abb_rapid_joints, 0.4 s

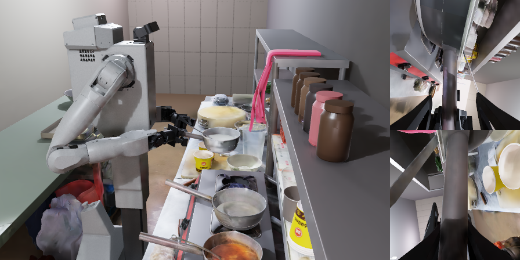R joints 36 -25 17 137 -109 -26 -16, 290 2 289, 55 82 -14, -19 -4 -98, 25. L joints -42 3 1 -137 115 45 -28, 314 64 291, 62 -77 -14, 24 2 97, 51. Camera 522 -1758 953, -9 94 -34, 100 9 0
T_ROB_R: MoveAbsJ [36.2,-25.1,17.3,136.6,-108.7,-25.8,-16.1], vmax, fine, tool0;
T_ROB_R: g_MoveTo 25.4;
T_ROB_L: MoveAbsJ [-41.7,2.6,1.3,-136.9,114.7,45.1,-27.5], vmax, fine, tool0;
T_ROB_L: g_MoveTo 50.7;

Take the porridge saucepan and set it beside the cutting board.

T_ROB_R: MoveAbsJ [36.2,-25.0,17.3,136.6,-108.9,-25.8,-16.3], vmax, fine, tool0;
T_ROB_R: g_MoveTo 0.0;
T_ROB_L: MoveAbsJ [-38.9,1.9,-3.5,-134.3,111.2,41.9,-26.7], vmax, fine, tool0;
T_ROB_L: g_MoveTo 51.8;
